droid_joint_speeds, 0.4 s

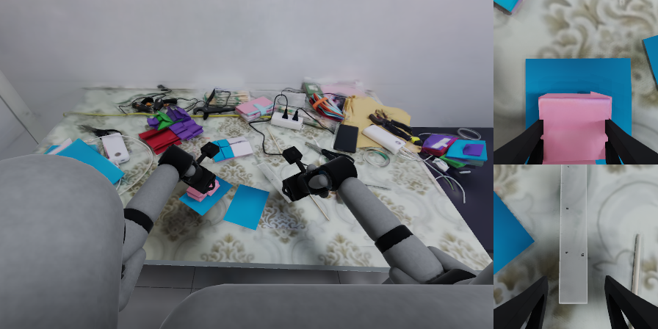R joints -3 19 -22 -106 8 62 -11, 546 -82 45, 48 29 -83, 51 -86 0, 49. L joints -9 24 -15 -97 -9 57 -40, 573 187 34, 37 -28 -88, -59 -81 1, 45. Torso joints 667. Base. Camera 63 60 643, 70 0 -72, 0 -100 1

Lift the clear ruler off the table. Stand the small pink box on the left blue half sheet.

[0.00, 0.00, 0.00, 0.00, 0.00, 0.00, 0.00, 0.44, 0.00, -0.01, 0.00, 0.01, -0.01, -0.02, 0.01, 0.50, 0.000, 0.000, 0.000, 0.000]
